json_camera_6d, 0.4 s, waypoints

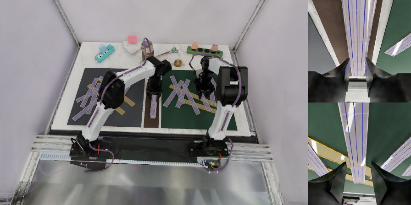R 296 -41 991, 1 50 86, 96 -23 12, 44. L -1 -22 955, -2 51 86, 100 7 -2, 27. Camera 866, -1 -49 -87
{"right": {"position": [0.296, -0.041, 0.991], "rotation": [-0.265, -0.831, 0.489, 0.964, -0.234, 0.125], "gripper": 0.044}, "left": {"position": [-0.001, -0.022, 0.955], "rotation": [0.072, -0.856, 0.512, 0.997, 0.074, -0.017], "gripper": 0.027}}

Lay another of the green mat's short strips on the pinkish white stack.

{"right": {"position": [0.294, -0.041, 0.993], "rotation": [-0.275, -0.829, 0.488, 0.961, -0.243, 0.128], "gripper": 0.046}, "left": {"position": [0.003, -0.021, 0.957], "rotation": [0.072, -0.862, 0.502, 0.997, 0.065, -0.032], "gripper": 0.017}}
